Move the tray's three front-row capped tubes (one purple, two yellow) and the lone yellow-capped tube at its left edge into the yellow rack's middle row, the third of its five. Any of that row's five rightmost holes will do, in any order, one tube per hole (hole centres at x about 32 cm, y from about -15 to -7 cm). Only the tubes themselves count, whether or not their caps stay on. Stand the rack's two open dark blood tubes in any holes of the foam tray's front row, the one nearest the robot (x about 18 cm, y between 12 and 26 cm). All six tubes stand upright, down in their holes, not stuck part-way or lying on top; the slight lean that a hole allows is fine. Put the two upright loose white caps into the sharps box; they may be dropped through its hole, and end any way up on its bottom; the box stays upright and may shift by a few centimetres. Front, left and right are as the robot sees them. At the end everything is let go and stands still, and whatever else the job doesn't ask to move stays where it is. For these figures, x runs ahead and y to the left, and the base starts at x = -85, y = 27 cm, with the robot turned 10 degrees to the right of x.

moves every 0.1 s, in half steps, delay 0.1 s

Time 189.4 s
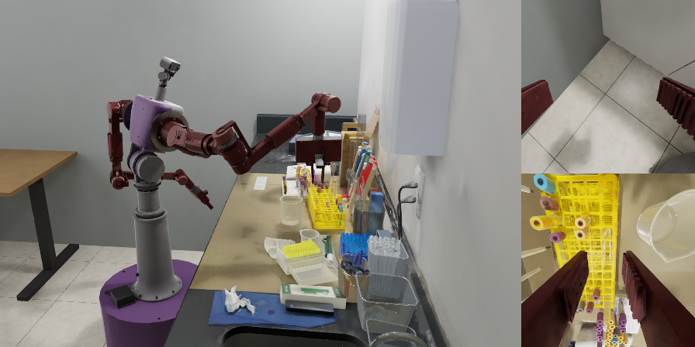C521 R549658645503600502400503500028e479620598 L418798905548581533554502416092e304723834 E458533

hold
hold
R501500508e502496502
R502498536498500496500e507482507
R500496570497502494500e516466514
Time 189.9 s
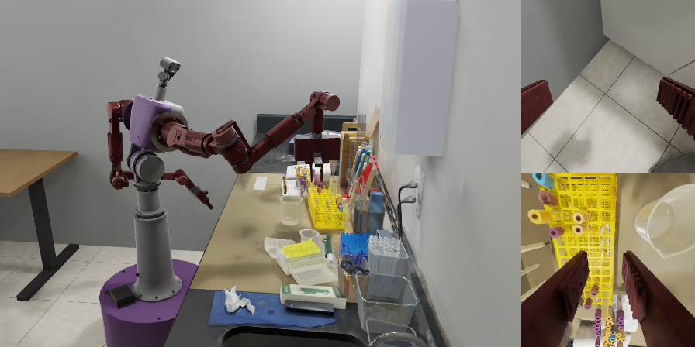C521 R549658647504600502400504500028e479619599 L419798905548581533554502416092e304723834 E458533

R494498603497500492500e523452523
R481510627497500494500e530444533
R463522641e535442542
R445534644e538442548
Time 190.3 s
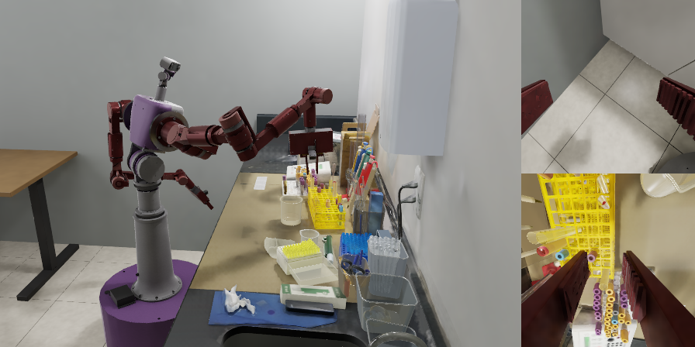C521 R546658670508600500400508502028e484609604 L419798905548581533554502416092e304723834 E458533

R428544638501500506500e538446552
R418548621501500510500e536454552
R417546597499500510500e534464548
R430538569499502510500e527474539
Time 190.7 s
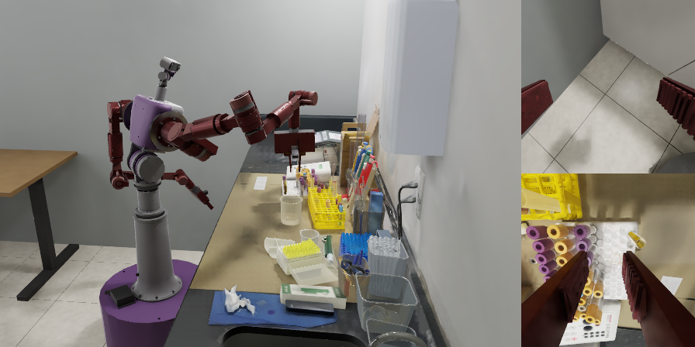C521 R531667697504600501400504503028e491599614 L419798905548581533554502416092e304723834 E458533

R454524540499500508500e515484524
R484510514e507494509
R496502502
hold
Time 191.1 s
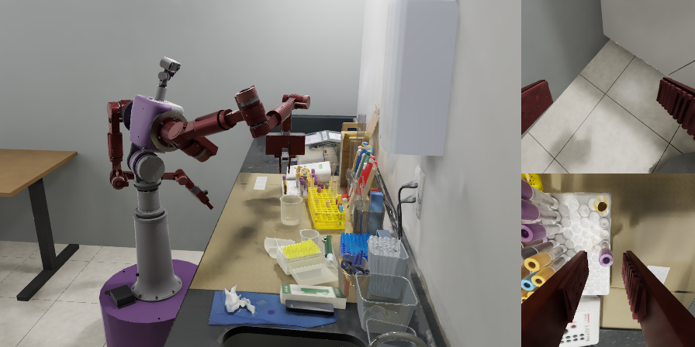C521 R523671704499600500400499503028e494596619 L418798905548581533554502416092e304723834 E458533

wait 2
R500512500500502498500
R498524498
R498528498
R500530500
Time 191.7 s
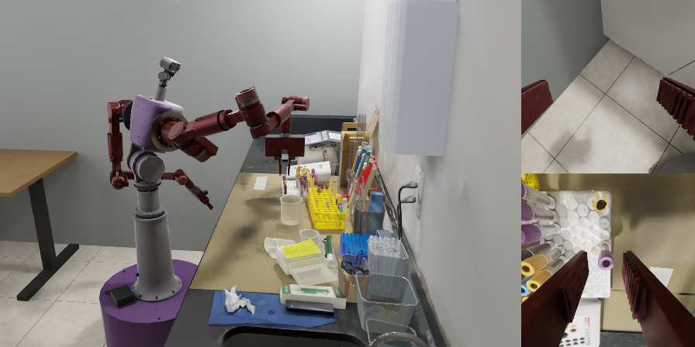C521 R523674704500600500400500504028e494596618 L418798905548581533554502416092e304723834 E458533

R500520500
R500508500e496484504
R500504500e495480505
R500502500500500500481
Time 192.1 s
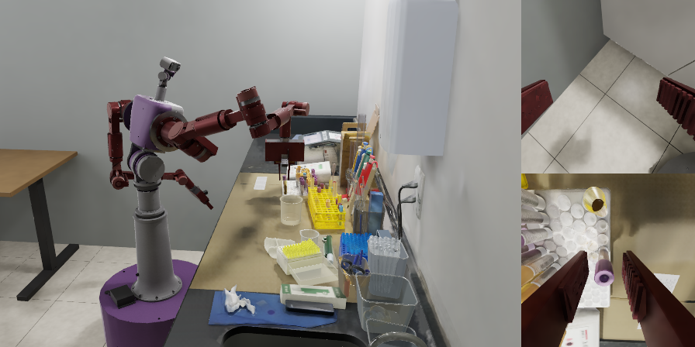C521 R523678704500600500400500504028e494596618 L418798905548581533554502416092e304723834 E458533

R500500500500500500481
R500500500500500500494
R500500500500500500495
R500500500500500500495
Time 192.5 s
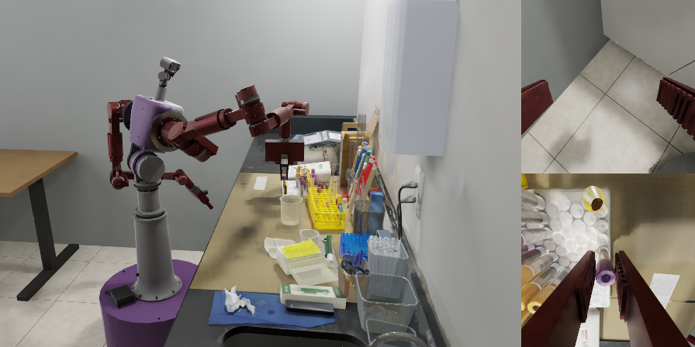C521 R523678704500600500400500505015e494595619 L418798905548581533554502416092e304723834 E458533

R500500500500500500504
R500474500
R500444500
R500418502
R500406502
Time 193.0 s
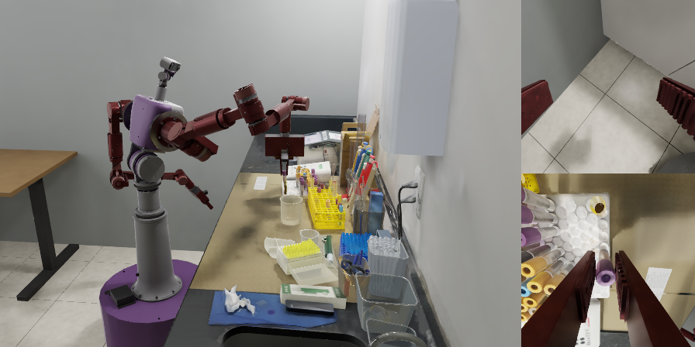C521 R523671704500600500400500505015e493593619 L418798905548581533554502416092e304723834 E458533

R505420493
R510440483e482474498
R523446457e474486483
R534444434
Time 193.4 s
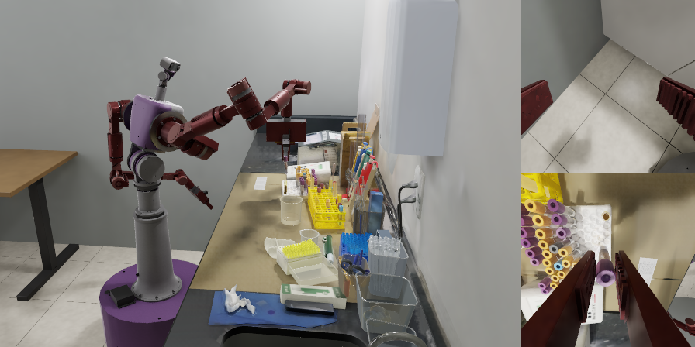C521 R524655701500600500400500504015e490589618 L418798905548581533554502416092e304723834 E458533

R521470457
R505494489
hold
hold
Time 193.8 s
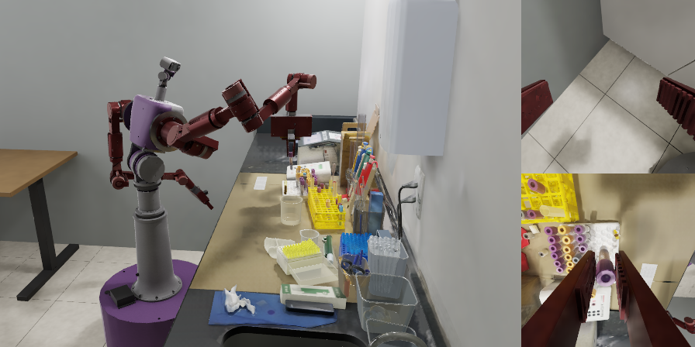C521 R528649694501600501400501505015e487590615 L419798905548581533554502416092e304723834 E458533

hold
R507498495e500502498
R532494478500498498500e499510494
R559490457502496496500e498522486
R580488432503496494500e498532480
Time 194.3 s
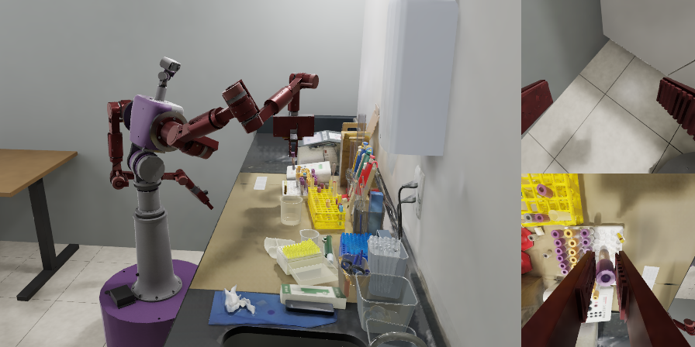C521 R532648691502600501400502503015e487592614 L419798905548581533554502416092e304723834 E458533

R590492407e495538476
R591500382500498498500e495542474
R582508363e493546475
R565518353498500504500e491546475
